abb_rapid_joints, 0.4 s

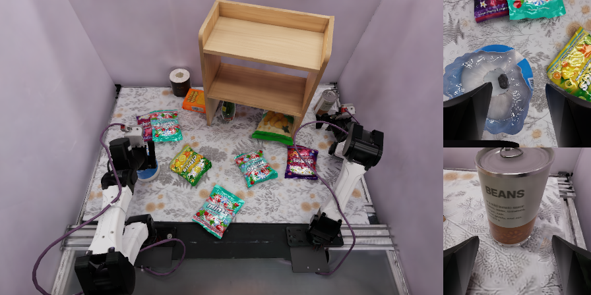R joints -26 137 63 74 -32 -1, 541 -463 39, 99 12 -1, 12 -99 1, 89. L joints 7 48 35 -25 6 4, 268 324 140, 80 0 -61, 0 -100 1, 67. Camera -177 21 951, 51 1 -86, 0 -100 -2
T_ROB_R: MoveAbsJ [-25.6,137.3,62.8,73.7,-32.0,-0.9], vmax, fine, tool0;
T_ROB_R: g_MoveTo 89.5;
T_ROB_L: MoveAbsJ [7.2,48.0,35.1,-24.6,6.0,3.7], vmax, fine, tool0;
T_ROB_L: g_MoveTo 66.9;

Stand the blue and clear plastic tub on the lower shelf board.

T_ROB_R: MoveAbsJ [-21.5,144.0,76.0,64.3,-26.9,-0.9], vmax, fine, tool0;
T_ROB_L: MoveAbsJ [6.3,51.1,28.0,-12.2,4.3,2.1], vmax, fine, tool0;
T_ROB_L: g_MoveTo 66.4;
